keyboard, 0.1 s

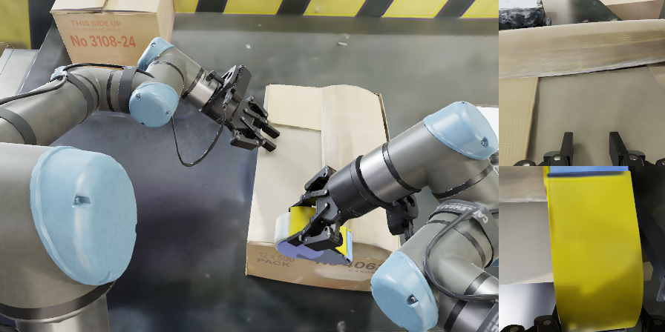R 97 596 318, -55 83 0, -11 -7 -99, 56. L 71 675 574, 80 57 -20, -24 0 -97, 36. Camera 855, 3 80 60, 100 -3 0

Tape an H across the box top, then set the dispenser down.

R> a6 w1 j1 x40
